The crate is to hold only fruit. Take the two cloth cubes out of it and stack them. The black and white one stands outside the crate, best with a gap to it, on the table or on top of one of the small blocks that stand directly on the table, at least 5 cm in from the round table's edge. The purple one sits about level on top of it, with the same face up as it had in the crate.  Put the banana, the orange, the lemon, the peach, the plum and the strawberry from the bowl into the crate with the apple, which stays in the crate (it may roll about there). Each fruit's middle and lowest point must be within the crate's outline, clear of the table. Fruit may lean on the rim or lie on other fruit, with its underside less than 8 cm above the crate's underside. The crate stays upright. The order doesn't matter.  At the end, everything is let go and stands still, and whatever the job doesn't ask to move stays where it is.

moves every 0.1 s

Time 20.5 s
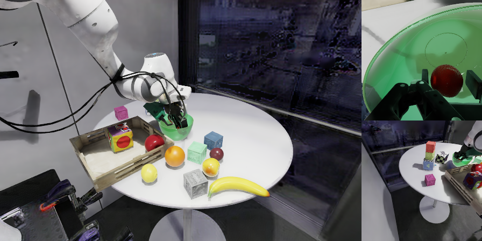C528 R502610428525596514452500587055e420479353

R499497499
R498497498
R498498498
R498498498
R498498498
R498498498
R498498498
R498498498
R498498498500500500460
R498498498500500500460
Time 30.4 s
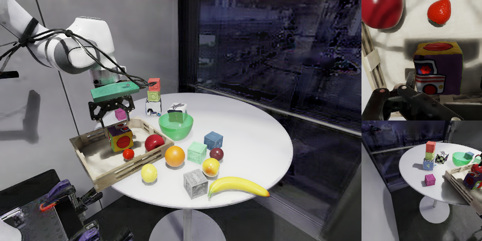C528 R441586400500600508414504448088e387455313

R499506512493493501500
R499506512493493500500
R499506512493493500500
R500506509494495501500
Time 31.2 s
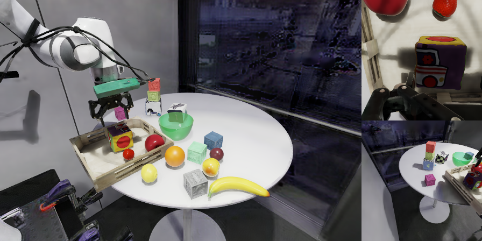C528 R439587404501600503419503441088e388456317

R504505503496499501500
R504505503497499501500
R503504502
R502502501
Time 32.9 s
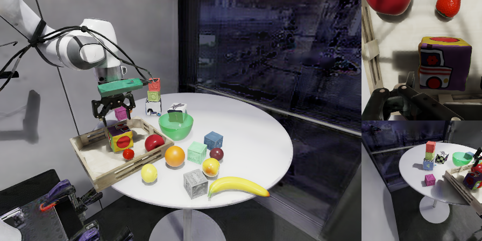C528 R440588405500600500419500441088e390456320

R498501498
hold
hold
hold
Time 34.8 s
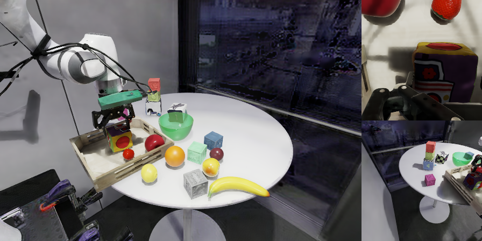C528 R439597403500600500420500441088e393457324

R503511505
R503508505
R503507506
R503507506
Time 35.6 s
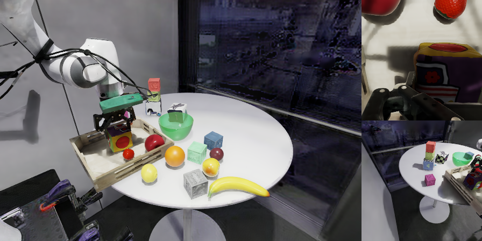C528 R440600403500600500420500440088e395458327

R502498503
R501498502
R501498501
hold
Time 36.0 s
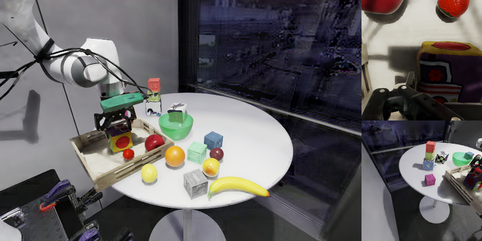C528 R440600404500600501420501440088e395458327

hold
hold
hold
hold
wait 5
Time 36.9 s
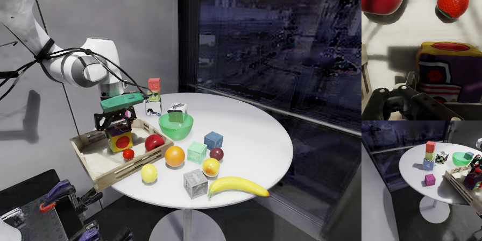C528 R440600404500600500420500440088e395458327

hold
hold
R500500500500501500460
R500500500500501500460
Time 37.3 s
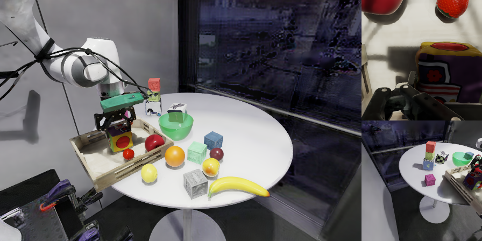C528 R440600404500600500420500441080e395458327

R500500500500500500460
R499500500500500500460
R499500499500500500460
R499500499500500500460
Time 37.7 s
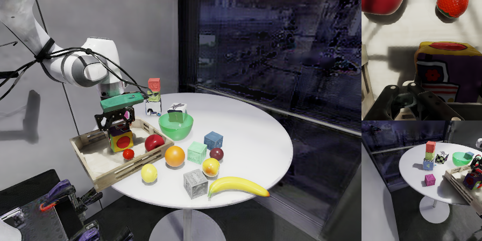C528 R440600404500600500419500441072e395458327

R503480503500500500460
R508459508
R519444519500496500490
R528436528501492499490
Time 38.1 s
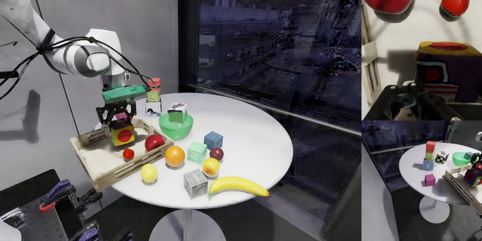C528 R443591407500600499420499440072e394458325

R533445532501489500490
R534459532501487500490
R533472531500486501490
R534483533500486501490
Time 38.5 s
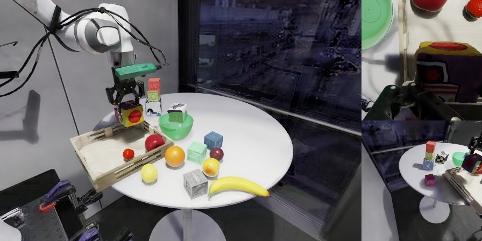C528 R452577416501600500426501433072e395458325

R535489537500485501490
R536492539500485501490
R537494540499485501490
R538495541499485501490
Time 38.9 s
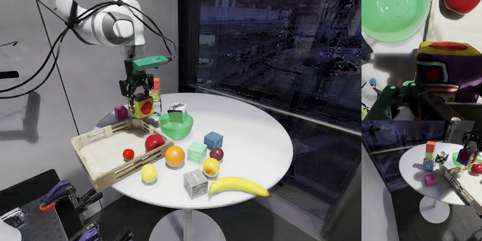C528 R461573425501600500434501425072e400461332

R538496542499485502490
R538497543500485502490
R539497543500485502490
R538498543500485501490
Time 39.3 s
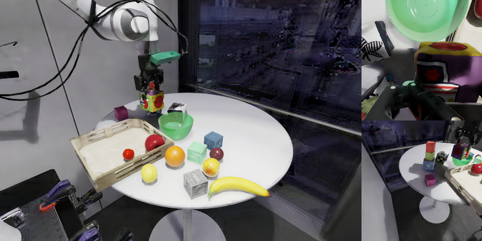C528 R472571435501600500443500418072e408466341

R538499544500485501490
R538500545500485501490
R537501546501485501490
R538504546501485501490
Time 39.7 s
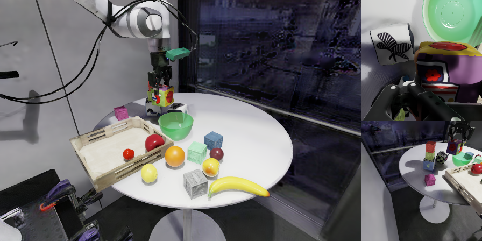C528 R482570445501600499452500412072e415474350

R537506546501485502490
R534508544501485502490
R527507538501487502490
R520512532501490501490
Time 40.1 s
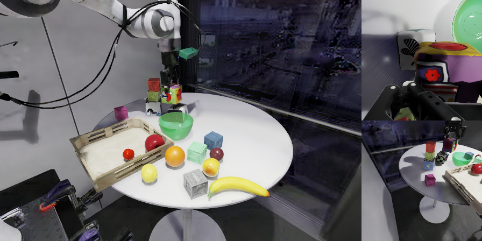C528 R492572453501600499461499408072e422484358

R514515527501492501490
R510516523502493501490
R508515520502493501490
R506512517502494501490
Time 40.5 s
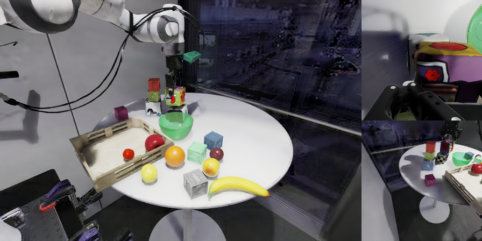C528 R495576457501600498464499407072e425491362

R505510515502494501490
R503508514501494502490
R503508513501494502490
R503508514502495501490
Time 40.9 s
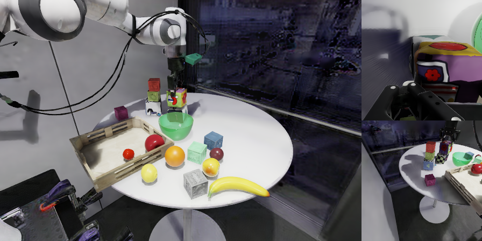C528 R497578458501600498465498406072e427494363

R502507513502495501490
R500506511502495501490
R499503510502495501490
R498501509502495501490
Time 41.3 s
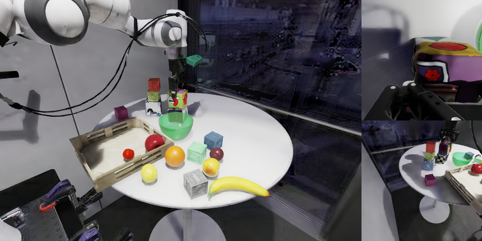C528 R498580460501600498465499406072e427496364

R498501509502495501490
R497501508502495501490
R498501507502496501490
R498502505
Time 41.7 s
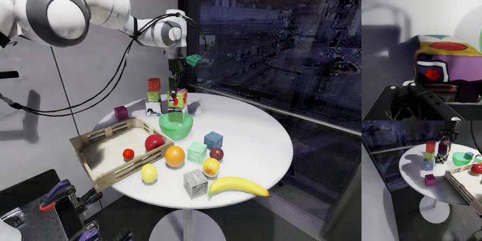C528 R497580461501600499468499405072e428497365

R499501504
R500501502
hold
hold
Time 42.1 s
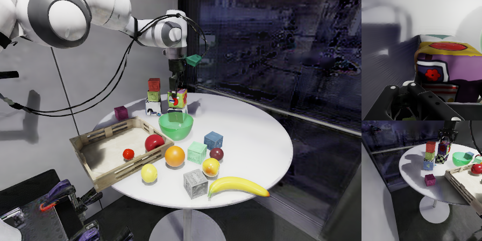C528 R497580461500600499469500405072e428497365

hold
R499500502
R499500502
R499499501500500501517
R500499501500500500517
R500500501500500500517
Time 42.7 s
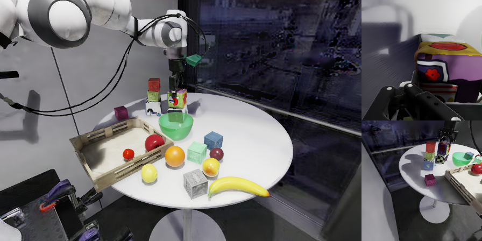C528 R497580462500600500469500405082e428498365

R500500500500500500510
hold
hold
hold
R501481495500502500500
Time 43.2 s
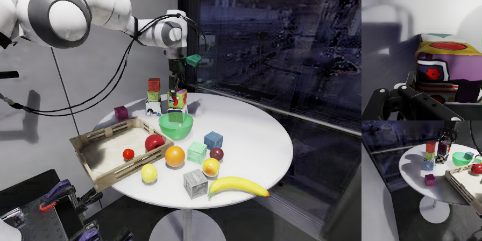C528 R497580462500600500469500405088e428497365

R502461491500503500500
R506462476499509500500
R507469461499514501500
R507481453498517501500
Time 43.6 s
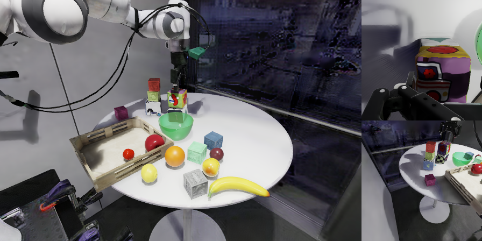C528 R500572460501600502465502406088e428495363

R506494444497520501500
R504502441497521501500
R502505444498520500500
R501507444499521500500
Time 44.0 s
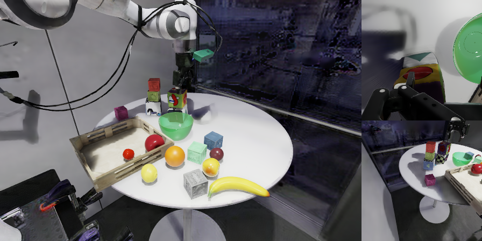C528 R506572446499600500449500414088e428488356

R501507442499522499500
R500506444499521499500
R500506443500521499500
R499507443500521500500
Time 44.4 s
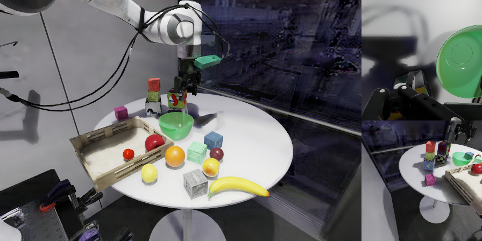C528 R510575433499600500434500425088e426482351

R498506446500521500500
R499507445500521500500
R500508445500521499500
R499508448500520499500
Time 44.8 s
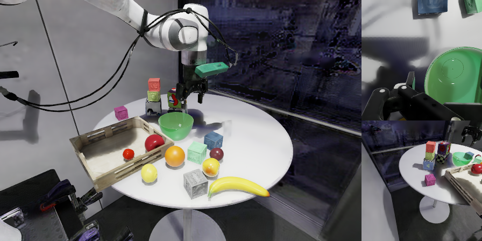C528 R513579420499600500422499438088e426477346

R499508447500521499500
R499508446500522499500
R499507449500521499500
R499507448500521499500
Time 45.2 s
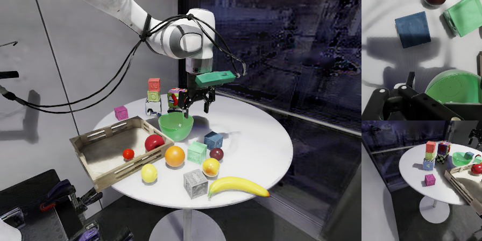C528 R517582407499600500412499453088e425475342

R499508448500521499500
R498507451500520499500
R499508450501521500500
R499508449501521500500
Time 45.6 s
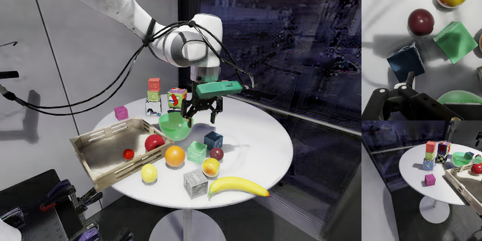C528 R520586394499600500405499469088e425473339

R499507451501520499500
R500507450500521499500
R499507452500521499500
R498506456500520499500
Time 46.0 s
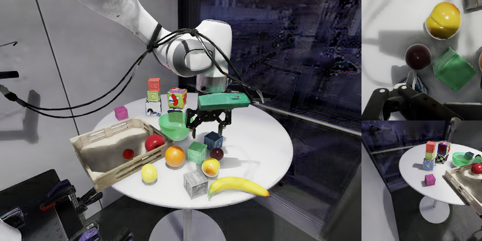C528 R524590381499600500401499487088e426472336

R495503467501515499500
R493502471501513499500
R492501475501512499500
R492500476500511500500
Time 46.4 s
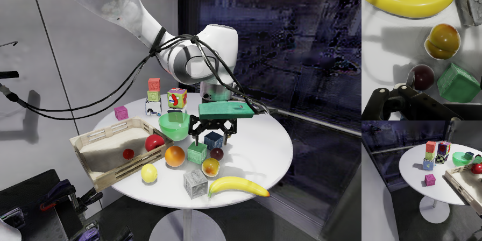C528 R526592373499600500400499497088e427472334

R492500478500510500500
R492499480500509499500
R492499483500509499500
R492499484500508499500
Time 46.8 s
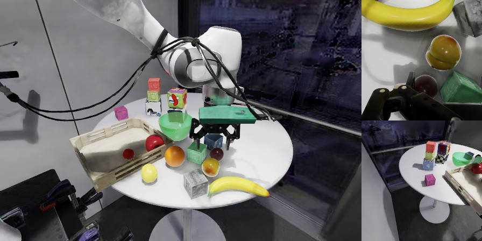C528 R527593369499600499400499503088e427472333

R491499485501508499500
R492499485501507499500
R491499486501507500500
R490498488500506500500
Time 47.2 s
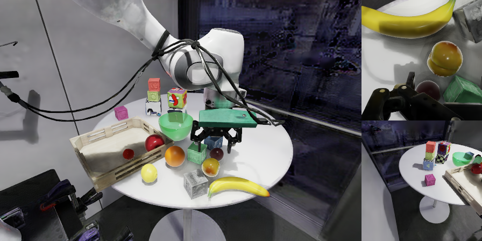C528 R527593366499600500400499507088e427472333

R490497491500505500500
R489497493500504499500
R489497494500503499500
R489497494500503499500
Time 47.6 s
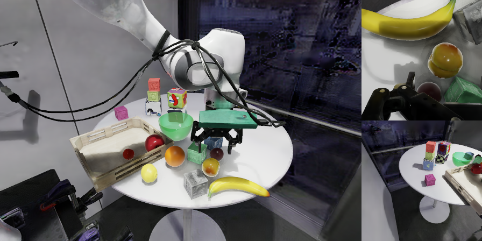C528 R527593366499600500400499508088e427472333

R489497494500503500500
R489497494
R492497495
R495498497
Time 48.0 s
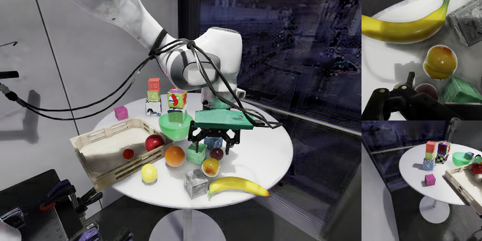C528 R525593365499600501401499511088e426470332

R498499498
hold
R501501500
R502502500
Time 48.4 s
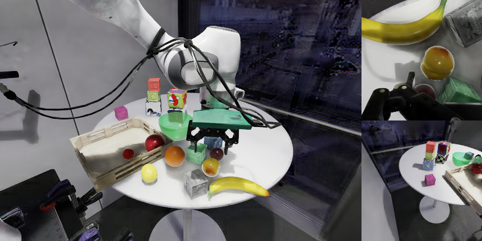C528 R524592365499600501401499511088e425470331

R502502500
R503501500
R503501499
R503501500
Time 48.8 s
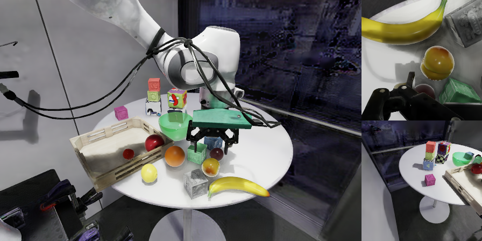C528 R524592364499600500401499511088e425470331

R503501500
R502502500
R502502501
R503515501500500500494
R504525501500500500494
R504532502
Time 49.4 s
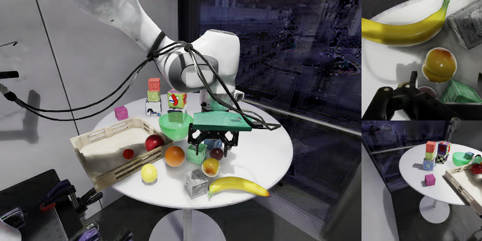C528 R525595364500600500401500510082e426471332

R503527502
R502524504
R501519505
R501516506
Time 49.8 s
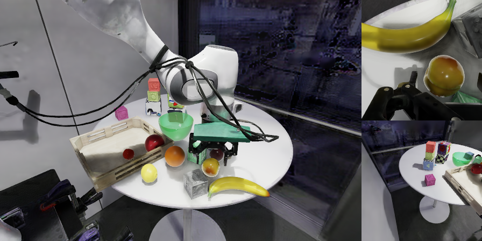C528 R525603363500600498401500510082e429474334

R500515507
R500514507
R500513507503501501500
R500512506503501501500
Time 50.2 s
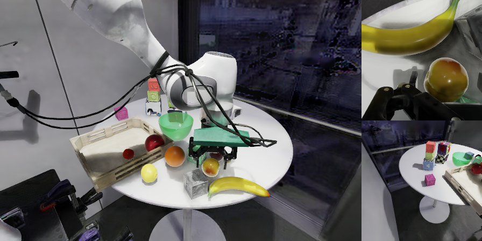C528 R525606363500600497401501510082e430475335

R500512506503501501500
R500510506503501501500
R500507507503500501500
R500504507504500501500
